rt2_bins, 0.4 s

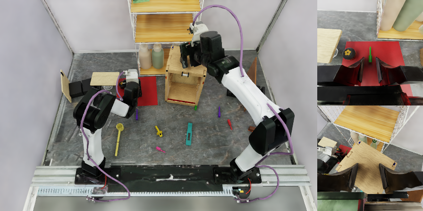R 436 -99 289, 82 36 -45, 40 -92 0, 70. L 462 170 30, 94 6 -33, 7 -100 0, 35. Camera -189 12 955, 50 2 -87, 0 -100 -3

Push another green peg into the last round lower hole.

0 128 128 128 128 128 128 42 130 129 121 128 128 128 146
